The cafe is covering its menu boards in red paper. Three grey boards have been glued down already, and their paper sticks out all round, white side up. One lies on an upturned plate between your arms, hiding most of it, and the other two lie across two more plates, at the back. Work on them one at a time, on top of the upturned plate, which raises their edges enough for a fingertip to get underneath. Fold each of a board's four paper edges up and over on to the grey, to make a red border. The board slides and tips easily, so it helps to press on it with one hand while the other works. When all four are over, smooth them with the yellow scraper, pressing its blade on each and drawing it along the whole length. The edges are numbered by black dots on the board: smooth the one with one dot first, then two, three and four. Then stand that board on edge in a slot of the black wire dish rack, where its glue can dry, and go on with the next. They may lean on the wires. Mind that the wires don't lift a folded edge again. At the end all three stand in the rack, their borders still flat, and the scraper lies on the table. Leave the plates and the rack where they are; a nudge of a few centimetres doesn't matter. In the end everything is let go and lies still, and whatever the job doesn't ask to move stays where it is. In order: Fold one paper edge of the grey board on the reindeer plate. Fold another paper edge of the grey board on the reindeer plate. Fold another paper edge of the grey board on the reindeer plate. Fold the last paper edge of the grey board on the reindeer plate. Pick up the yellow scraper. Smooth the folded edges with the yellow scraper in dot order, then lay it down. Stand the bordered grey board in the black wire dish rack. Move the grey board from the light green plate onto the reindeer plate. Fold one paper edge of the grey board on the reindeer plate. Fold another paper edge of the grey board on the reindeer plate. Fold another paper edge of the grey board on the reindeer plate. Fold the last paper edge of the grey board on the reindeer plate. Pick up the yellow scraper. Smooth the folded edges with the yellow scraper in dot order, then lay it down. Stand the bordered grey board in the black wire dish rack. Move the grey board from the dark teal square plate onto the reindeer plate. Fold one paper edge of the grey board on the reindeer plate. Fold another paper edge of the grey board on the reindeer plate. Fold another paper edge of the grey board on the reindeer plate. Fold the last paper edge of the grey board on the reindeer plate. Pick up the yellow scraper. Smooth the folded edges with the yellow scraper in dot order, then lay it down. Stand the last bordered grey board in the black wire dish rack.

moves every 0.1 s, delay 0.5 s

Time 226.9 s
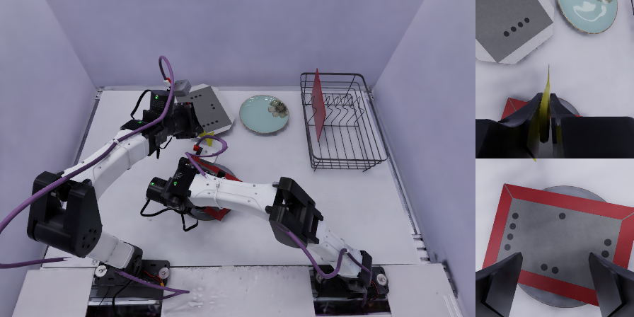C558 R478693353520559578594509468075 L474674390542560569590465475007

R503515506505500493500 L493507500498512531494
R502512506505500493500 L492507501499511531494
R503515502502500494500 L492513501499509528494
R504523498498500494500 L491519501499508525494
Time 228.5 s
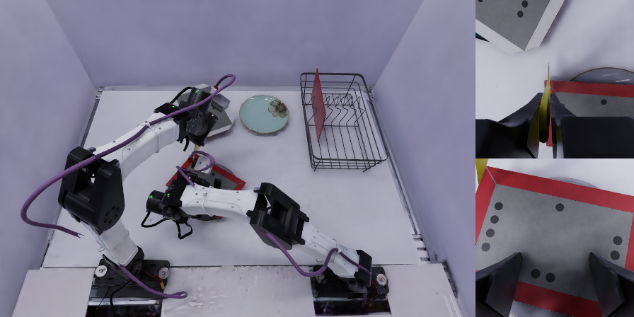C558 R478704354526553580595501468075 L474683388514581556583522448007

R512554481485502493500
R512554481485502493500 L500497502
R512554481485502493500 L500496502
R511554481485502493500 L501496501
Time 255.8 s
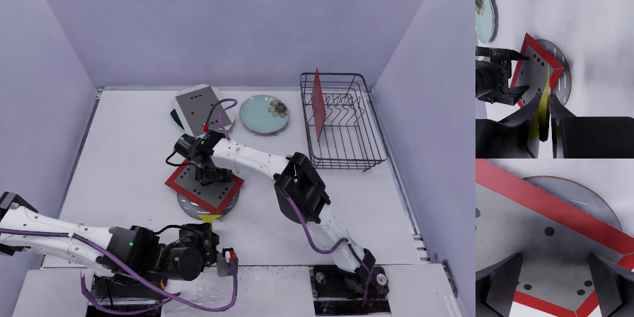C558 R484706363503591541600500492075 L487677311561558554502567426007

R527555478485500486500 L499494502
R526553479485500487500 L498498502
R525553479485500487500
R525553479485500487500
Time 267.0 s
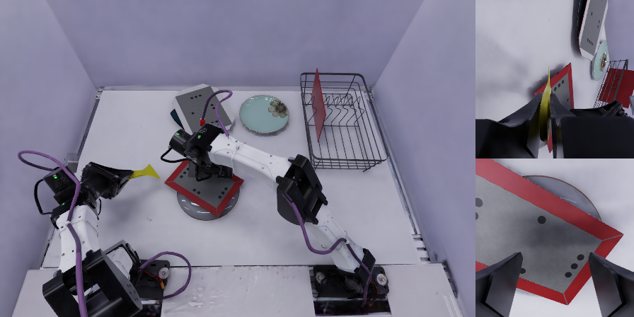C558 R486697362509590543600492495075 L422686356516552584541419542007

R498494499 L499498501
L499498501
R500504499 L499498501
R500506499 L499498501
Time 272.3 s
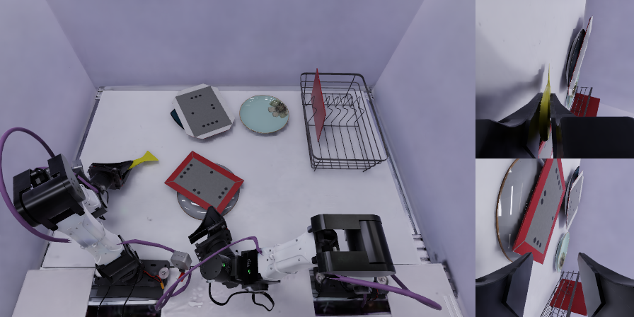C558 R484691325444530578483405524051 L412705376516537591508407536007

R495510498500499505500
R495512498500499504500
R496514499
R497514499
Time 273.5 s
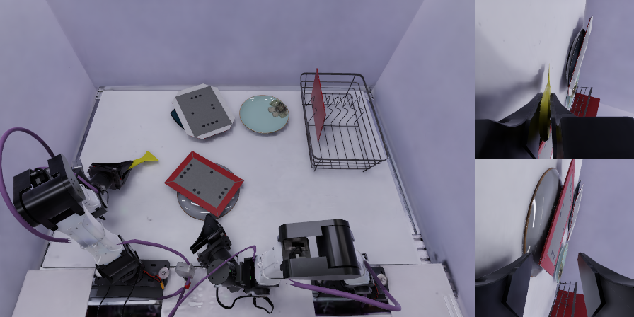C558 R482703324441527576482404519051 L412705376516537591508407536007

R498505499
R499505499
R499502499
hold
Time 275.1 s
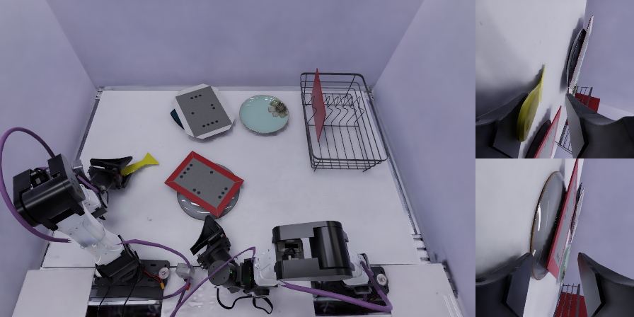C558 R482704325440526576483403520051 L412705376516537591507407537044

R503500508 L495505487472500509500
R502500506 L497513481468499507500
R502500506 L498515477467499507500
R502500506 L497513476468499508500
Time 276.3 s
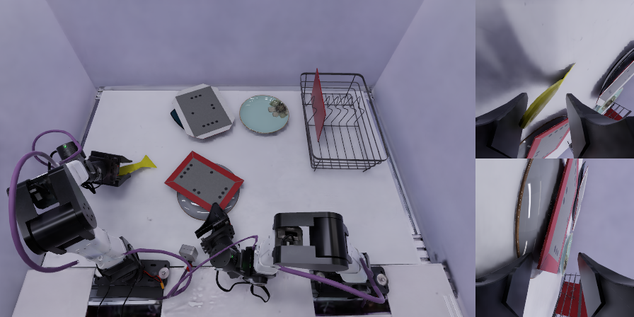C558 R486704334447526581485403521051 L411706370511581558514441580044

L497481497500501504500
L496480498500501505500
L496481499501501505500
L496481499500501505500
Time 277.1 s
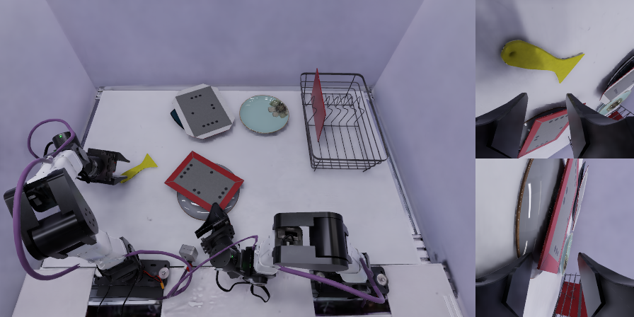C558 R486704334447526581485403521051 L411700367511587547513451586044

L497491498501501504500
L497492498501501504500
L497493498500501504500
L497493498501501504500
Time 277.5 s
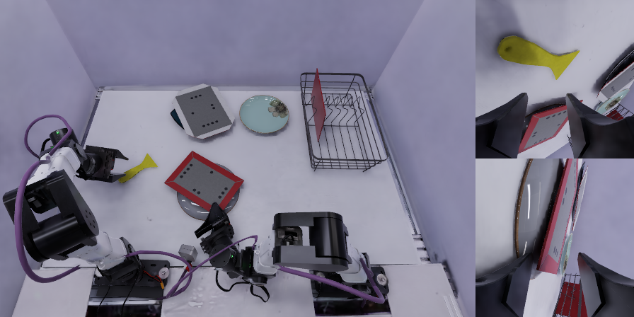C558 R485704334447526581486403521051 L411697367511587547514452586044

L497494500501501503500
L498497501
L498499501
hold
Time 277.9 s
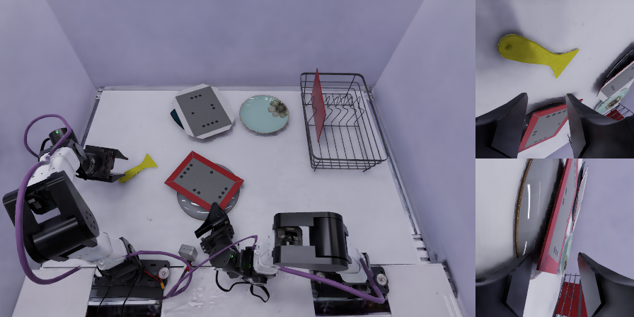C558 R485704334447526581486403521051 L411696366511587547514452586044

hold
hold
R500500500500500500460
R500499500500500500460
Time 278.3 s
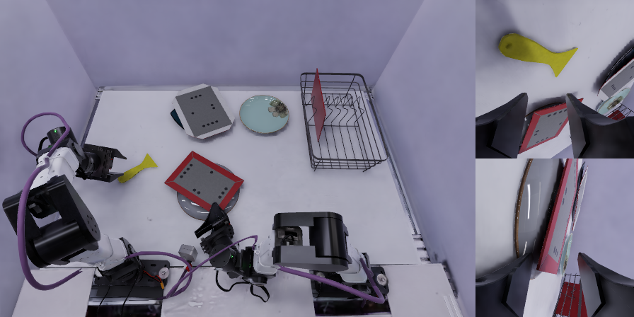C558 R485704334447526581486403521051 L410695366508587548516451586044

R500495500500500500461
R500492500500500500488
R500484500500500500495
R501477500499500500495
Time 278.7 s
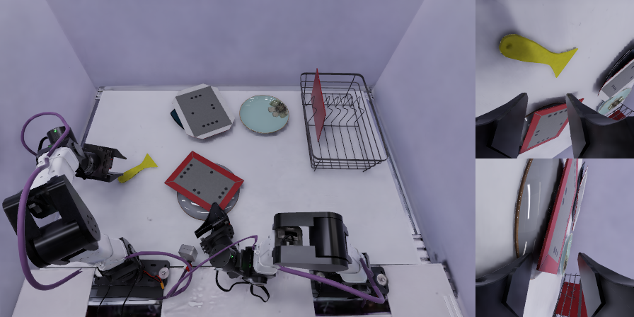C558 R485704334447526581486403521045 L410695366508587548517451586044

R501465500
R502459500
R506453502
R510446504499501501500
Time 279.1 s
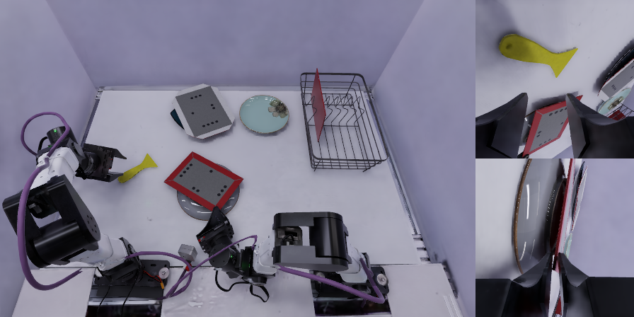C558 R485704334447525581486403521006 L410695366508587548517451586044

R521440513497506509500
R532438522495511516498
R544443530494514521498
R551450532493516522498
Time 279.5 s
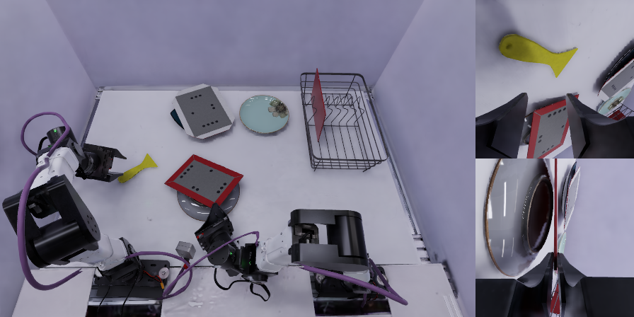C558 R485696334447526581484404521003 L410695366508587548517451586044

R554457531492515522498
R555463528491514521498
R555466527491513521498
R554466526491513521498
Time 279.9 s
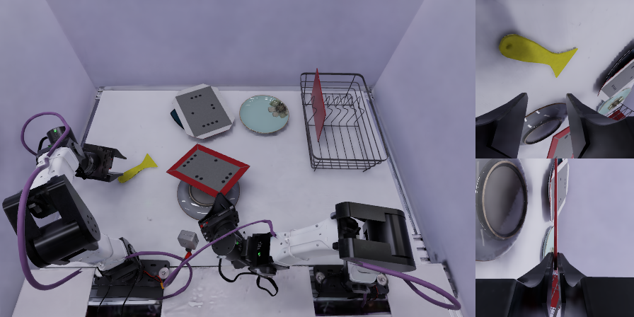C558 R492677339450525583495403526003 L410695366508587548517451586044

R553465525492512522498
R550462525492512523498
R548456525493512525498
R547453525494511526498
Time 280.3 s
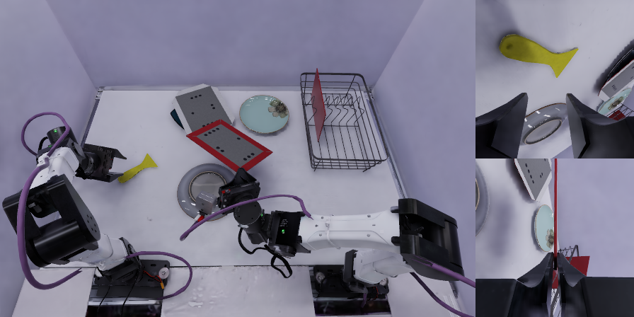C558 R506663349458521589518407531003 L410695366509587548517451586044

R549454524494510527498
R550457523494510526498
R544463520495508524498
R536467517496506522498
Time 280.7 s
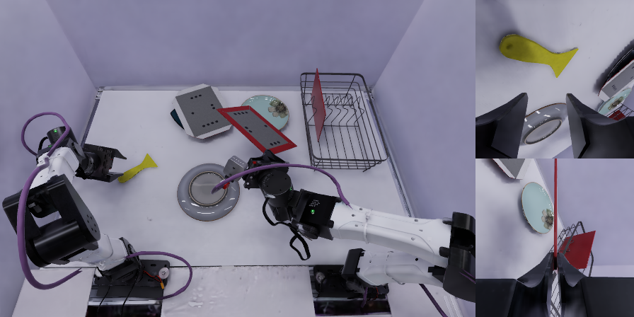C558 R525652360470522593543416534003 L410695366509587548517451586044

R530472514497504521498
R529473514497503520498
R530472516498504521498
R529472517499504520498
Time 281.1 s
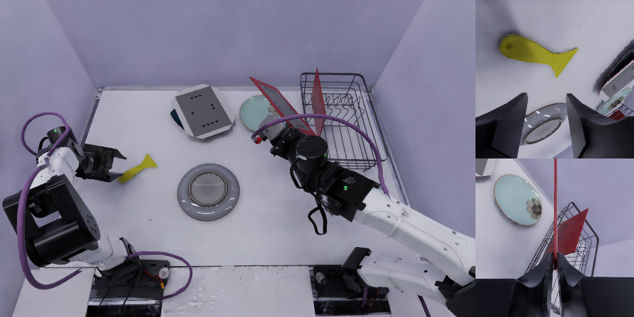C558 R541641368479523595563429531003 L410695366509587548517451586044

R528476519499504520498
R528479521499504520498
R525481520499503519498
R526481521500504520498
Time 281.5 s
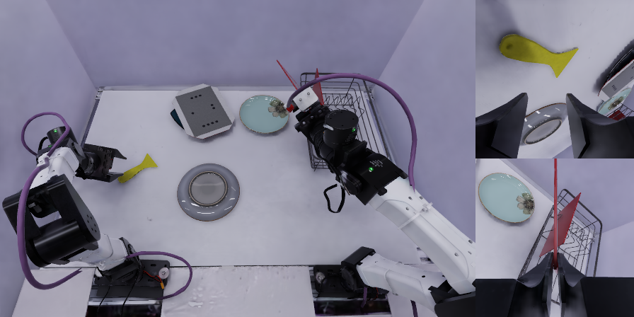C558 R555635375486527595578444527003 L410695366509587548517451586044

R526482522500504520498
R523483521501503519498
R525486523501504519498
R525489524501504519498
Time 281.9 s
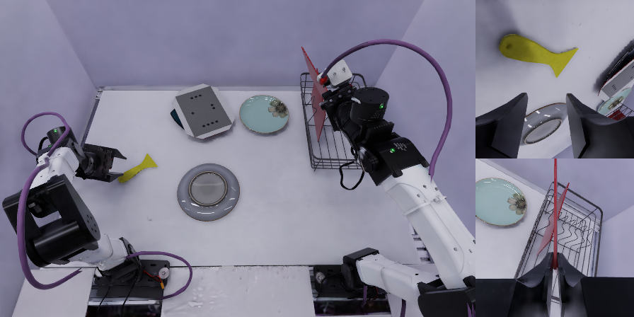C558 R567632382491531595589459522003 L410695366509587548517451586044

R522488522502504517498
R524490524502505517498
R524492525502505518498
R522491524502505517498
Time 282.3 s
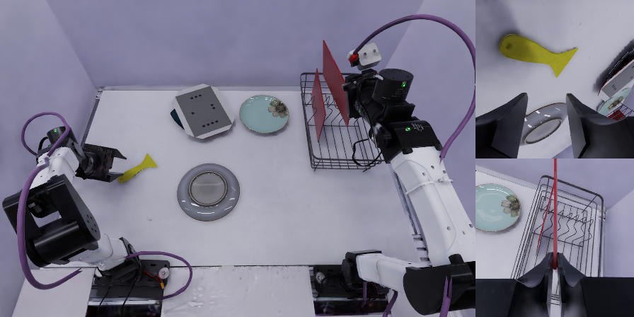C558 R578632388494536593596475516003 L410695366509587548517451586044

R522494524502505516498
R517495521502504515498
R514494518503504514498
R512491515504503512498
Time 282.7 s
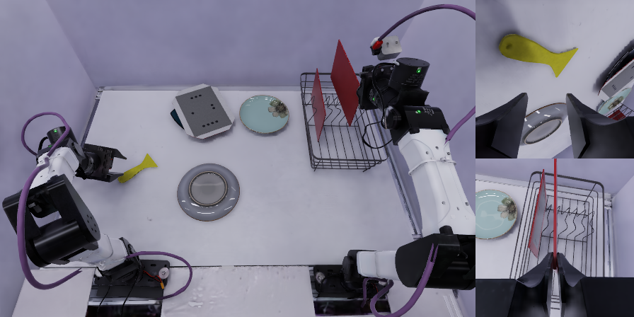C558 R586635394496540591599489509003 L410695366509587548517451586044

R508492512505502508498
R504491509506500505498
R502491508507499503498
R502491508508499502498
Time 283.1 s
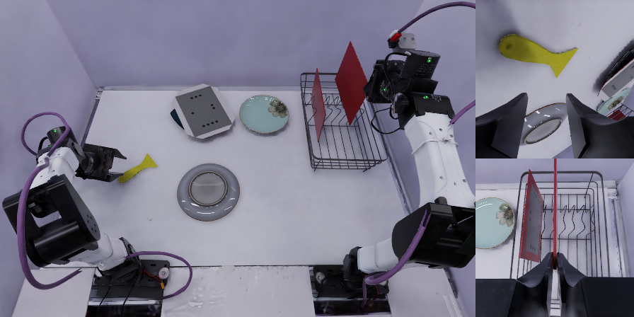C558 R595640402497546589600506500003 L410695366509587548517451586044

R503494508508499501498
R504497509508499501498
R504498509507499501498
R504495509507499500498
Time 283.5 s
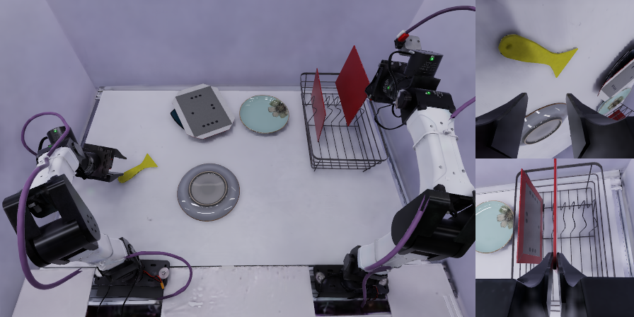C558 R597642403497548588599512497003 L410695366509587548517451586044

R503492509508499500498
R502491508508499500498
R502491507507499500498
R501490506507499500498
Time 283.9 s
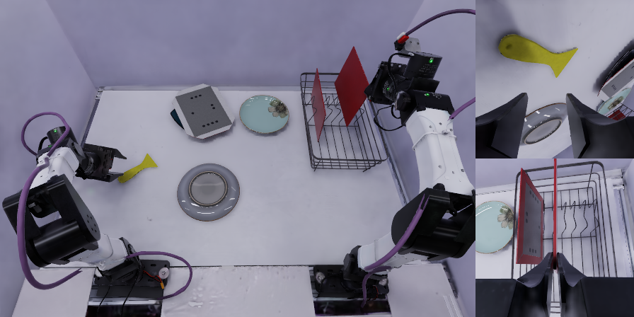C558 R597645403496548588599513497003 L410695366509587548517451586044

R501489506507499500498
R501490506507499500498
R501490504506499500498
R501490503505500500498
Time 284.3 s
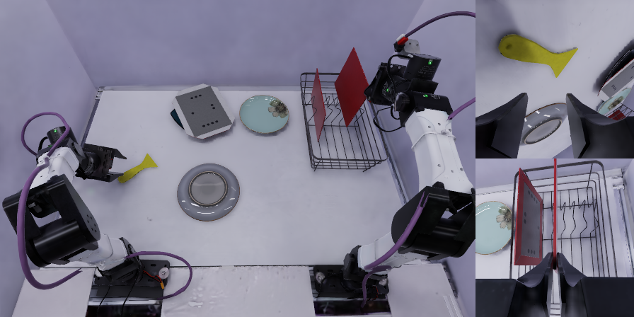C558 R597645404497548588599513497003 L410695366509587548517451586044

R500491501503500500498
R499493500
R499495499
R499496498
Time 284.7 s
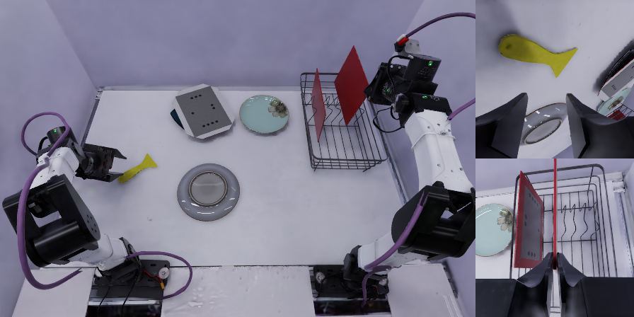C558 R598645405496545589599514498003 L410695366509587548517451586044

R500496498
R500496498
R500496498
R500496498
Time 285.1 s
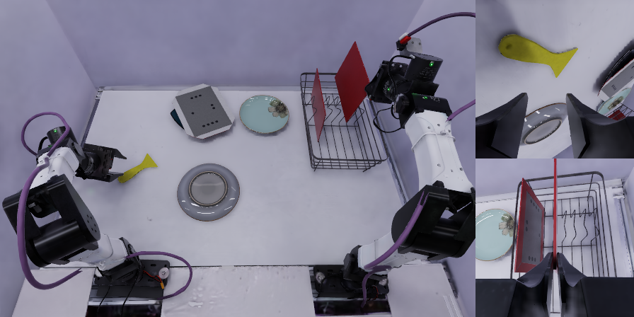C558 R598644406495542590599514498003 L410695366509587548517451586044

R500497499
R500498499
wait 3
R500510500
R499521501
R499530502500499499498
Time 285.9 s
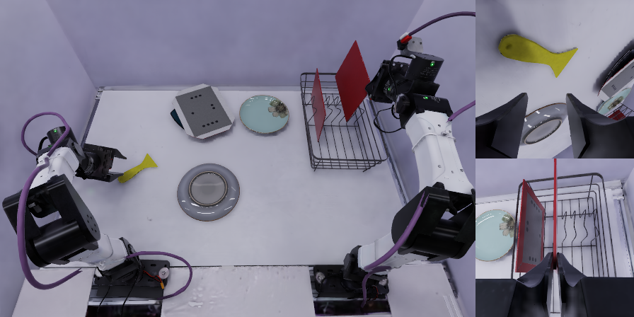C558 R598643406495542591599514499003 L410695366509587548517451586044

R499537503
R499535504
R499530505
R498526506503499498498
R497526506503499498498
R494526506503499497498
R492527505502499495498
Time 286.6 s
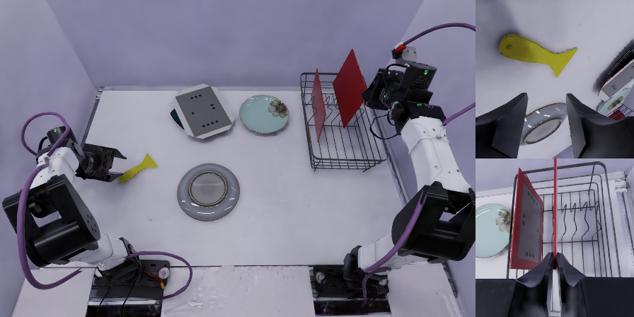C558 R598652405495544590599514498003 L410695366509587548517451586044

R489528505502500493498
R486527505501500492498
R485525505501500488498
R488521505501500486498
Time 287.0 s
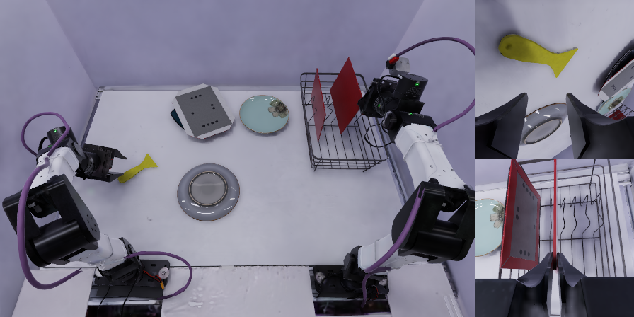C558 R598659405495543590599514498003 L410695366509587548517451586044

R490519505501501486498
R494516503501501489498
R495516503500501490498
R494516502500501491498
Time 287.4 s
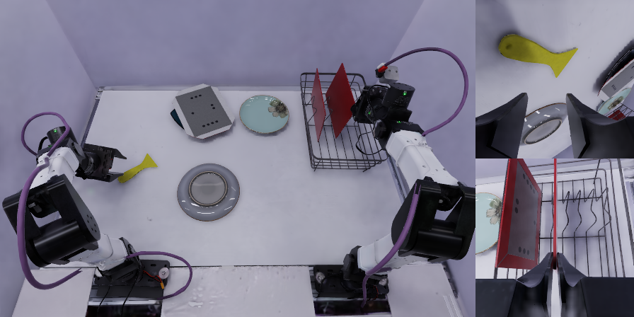C558 R593665405496543590599510500003 L410695366509587548517451586044

R493517502499501490498
R492518501499501490498
R492519501498500490498
R494519501498500491498
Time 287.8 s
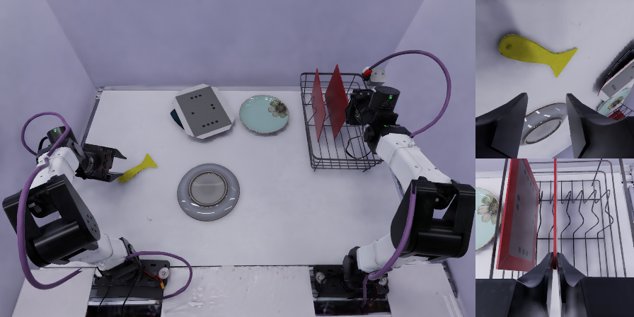C558 R591667406500542591600501500003 L410695366509587548517451586044

R496518501498500493498
R497518500498500495498
R498518500498500496498
R498518500498500497498
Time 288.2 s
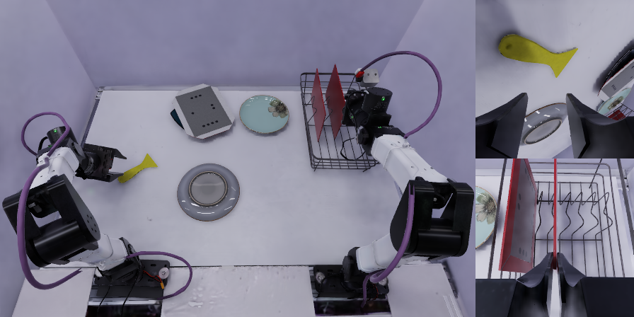C558 R589667406503541591600494499003 L410695366509587548517451586044

R498517500498500497498
R499515501498500498498
R499512501
R499507501
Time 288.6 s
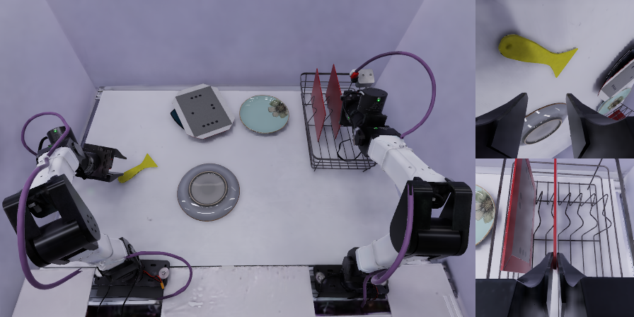C558 R588668406504541591600490499003 L410695366509587548517451586044

R499502500
hold
hold
R499501500500500500540
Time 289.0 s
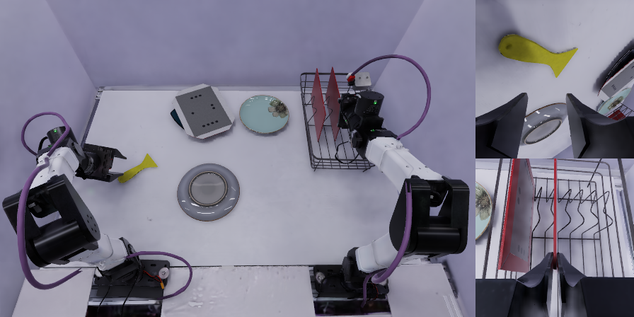C558 R588671406506542591599488499003 L410695366509587548517451586044

R500501500500500500540
R500502499499500500540
R501506496497500500511
R501508496496500500506
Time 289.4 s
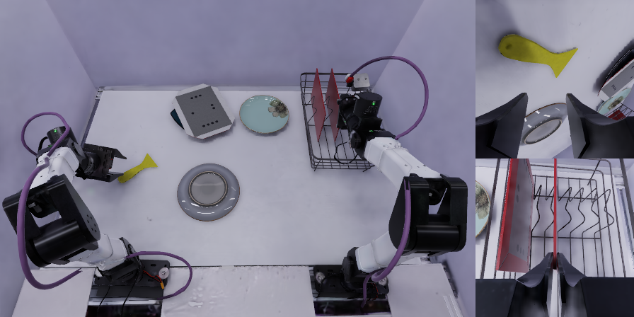C558 R588672406506542591599488499003 L410695366509587548517451586044

R501507496496500500500
R500507496496500500500
R501507496497500500500
R501505497
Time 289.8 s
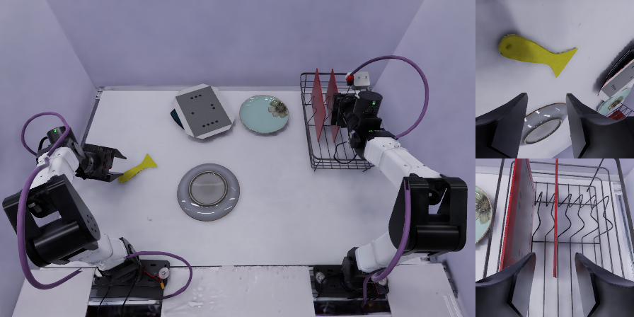C558 R587670407506539592599488499049 L410695366509587548517451586044

R501503498
R500498492
R499493485
R498484475
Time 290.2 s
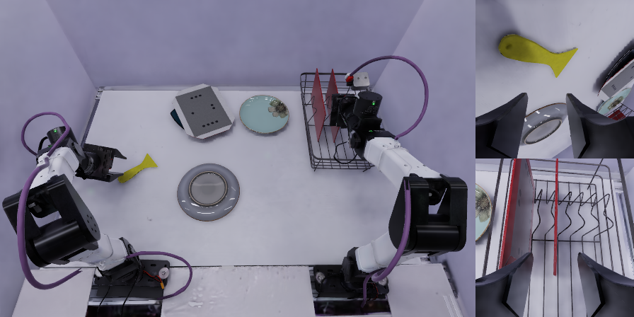C558 R587671407506540591599487500050 L410695366509587548517451586044

R497472467
R495456475503500500500
R492451485
R481463494503495494500
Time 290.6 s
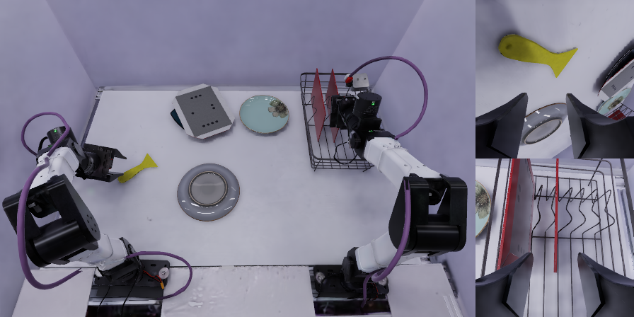C558 R587672406506542590599487500050 L410695366509587548517451586044

R473473499505490489500
R466485498507486484500
R464489498510485482500
R464493500512485480500
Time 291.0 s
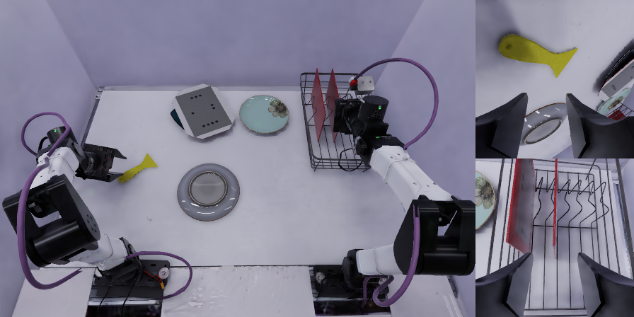C558 R587666398505542590599487500050 L410695366509587548517451586044

R465491504514485480500
R466488508515486480500
R467487512516486481500
R468491514516486481500
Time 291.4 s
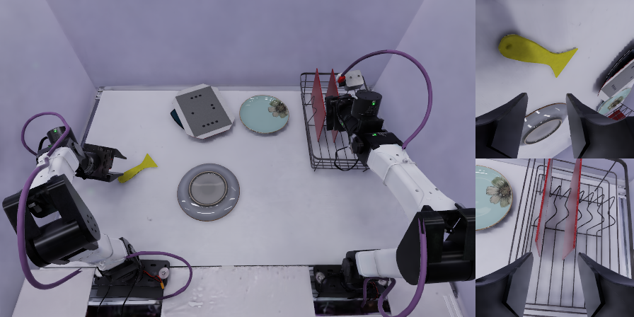C558 R577662397498541591597478512050 L410695366509587548517451586044

R468498515514485481500
R468501515514485480500
R467500516514485480500
R465499516514484481500
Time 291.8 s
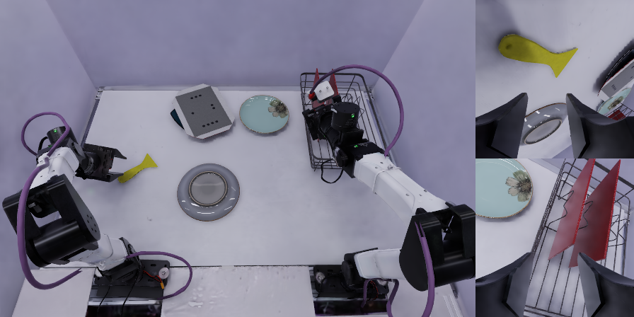C558 R563664395487535593586458528050 L410695366509587548517451586044

R464499516514483481500
R463500516514483482500
R462500515513482482500
R460499515513481482500
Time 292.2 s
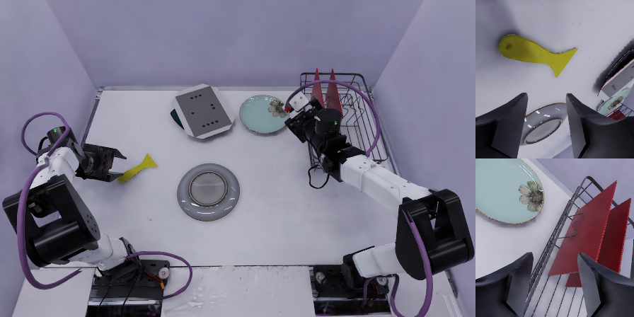C558 R553669398478532592570440538050 L410695366509587548517451586044

R459496516514481482500
R457492519515480483500
R454489521516480484500
R453489521516480485500
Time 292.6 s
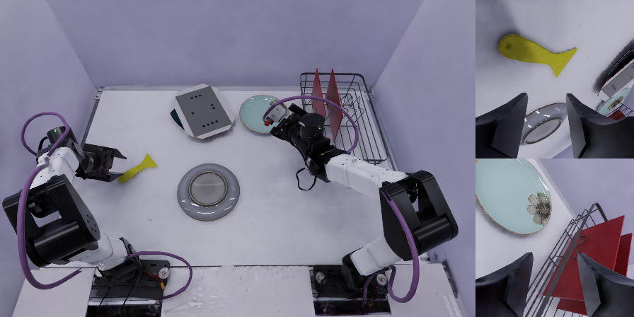C558 R543675401470531590550425543050 L410695366509587548517451586044

R452491520516480485500
R452494519515480485500
R451496519515480484500
R452498519515479485500
